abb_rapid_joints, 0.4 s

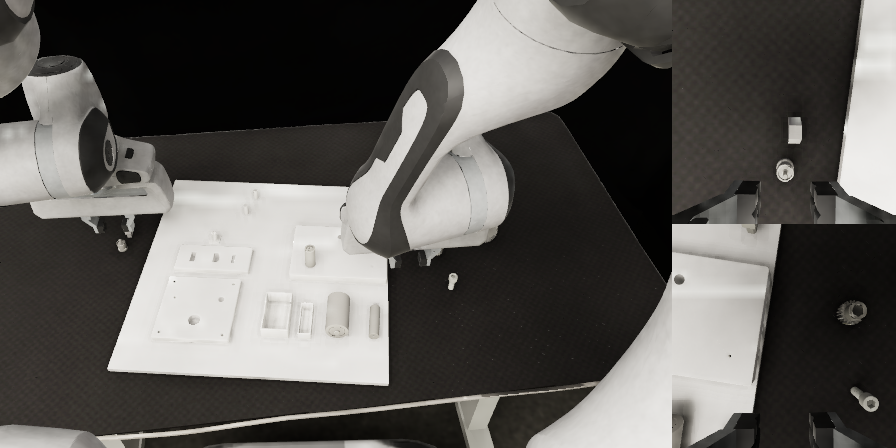R joints 9 16 4 -149 -2 164 58, 419 -147 72, -2 1 -100, 3 -100 -1, 28. L joints 3 29 2 -129 -3 158 52, 533 300 57, 0 0 -100, 0 -100 0, 28. Camera -122 3 726, 69 -5 -73, -7 -100 0
T_ROB_R: MoveAbsJ [8.8,16.1,4.5,-148.8,-2.0,163.9,58.1], vmax, fine, tool0;
T_ROB_R: g_MoveTo 28.3;
T_ROB_L: MoveAbsJ [2.5,28.7,2.5,-128.9,-2.8,157.6,52.2], vmax, fine, tool0;
T_ROB_L: g_MoveTo 28.1;

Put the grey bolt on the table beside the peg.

T_ROB_R: MoveAbsJ [16.0,19.1,4.6,-140.8,-3.1,159.9,68.0], vmax, fine, tool0;
T_ROB_R: g_MoveTo 33.4;
T_ROB_L: g_MoveTo 29.8;
